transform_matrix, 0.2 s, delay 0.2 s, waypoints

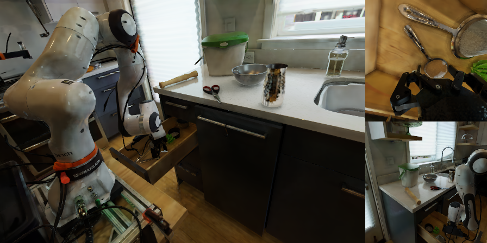R 375 105 -306, 2 -5 -100, 92 39 0, 89. Camera -81 -571 368, 60 62 -50, 66 -74 -13
matrix: -0.394 0.919 0.019 0.375 0.918 0.394 -0.051 0.105 -0.054 -0.003 -0.999 -0.306; gripper: 0.089

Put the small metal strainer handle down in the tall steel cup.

matrix: -0.451 0.892 0.016 0.375 0.891 0.451 -0.041 0.104 -0.044 -0.004 -0.999 -0.301
